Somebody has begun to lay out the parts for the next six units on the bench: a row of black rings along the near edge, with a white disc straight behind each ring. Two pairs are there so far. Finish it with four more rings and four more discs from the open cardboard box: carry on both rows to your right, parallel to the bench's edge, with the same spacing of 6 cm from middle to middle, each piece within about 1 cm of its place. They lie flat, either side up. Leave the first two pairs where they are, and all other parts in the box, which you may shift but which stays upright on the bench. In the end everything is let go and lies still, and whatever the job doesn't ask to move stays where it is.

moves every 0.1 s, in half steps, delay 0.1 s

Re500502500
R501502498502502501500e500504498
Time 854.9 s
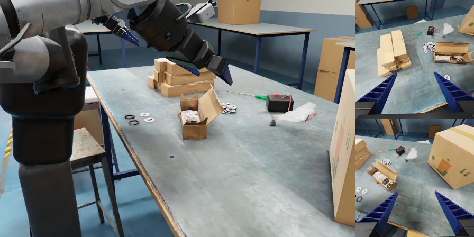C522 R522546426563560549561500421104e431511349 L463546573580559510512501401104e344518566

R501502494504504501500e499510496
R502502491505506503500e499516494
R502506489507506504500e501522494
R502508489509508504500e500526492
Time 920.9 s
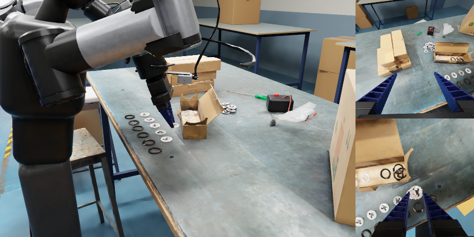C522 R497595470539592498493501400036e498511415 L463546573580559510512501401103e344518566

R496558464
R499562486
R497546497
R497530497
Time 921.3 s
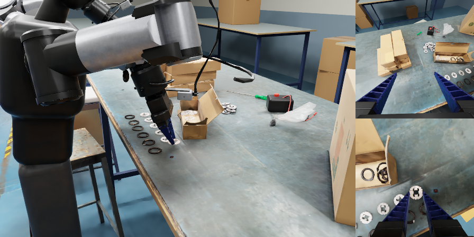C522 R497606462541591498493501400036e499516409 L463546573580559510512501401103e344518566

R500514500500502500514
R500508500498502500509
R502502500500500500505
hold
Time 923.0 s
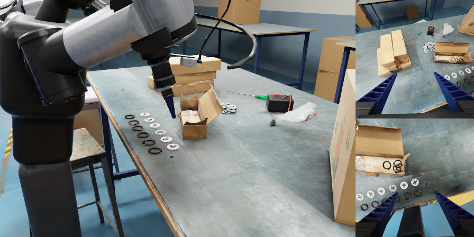C522 R496580461530595504515499401102e493504397 L463546573580559510512501401103e344518566

hold
hold
hold
hold
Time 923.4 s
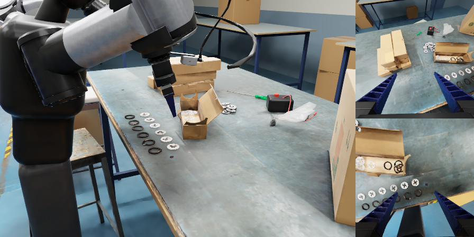C522 R496579462530595504515500401102e493504397 L463546573580559510512501401103e344518566

hold
hold
hold
hold
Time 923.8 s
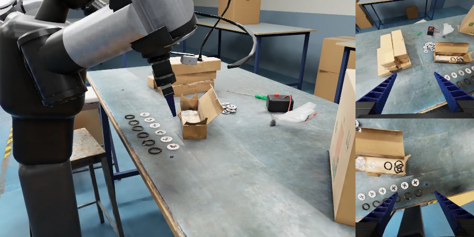C522 R496579462530595505515500401102e493504397 L463546573580559510512501401103e344518566

hold
hold
hold
hold
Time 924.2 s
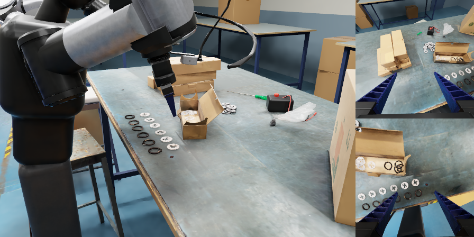C522 R496579462530595505515500401102e493504397 L463546573580559510512501401103e344518566

done
